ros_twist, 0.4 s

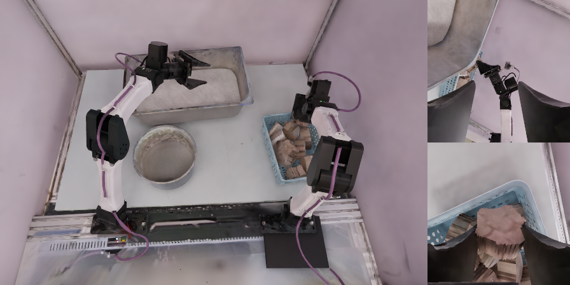R 398 -396 111, 58 -15 -80, -25 -97 0, 58. L 505 -1 253, 45 -80 -40, 44 -19 87, 62. Camera -158 -29 966, 46 -1 -89, -1 -100 1

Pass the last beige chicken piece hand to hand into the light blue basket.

right_twist: {linear: {x: 0.001, y: 0.001, z: -0.083}, angular: {x: 0.00, y: 0.00, z: 0.00}}
right_gripper: {position: 0.047}
left_twist: {linear: {x: 0.000, y: 0.000, z: 0.000}, angular: {x: 0.00, y: 0.00, z: 0.00}}
left_gripper: {position: 0.061}
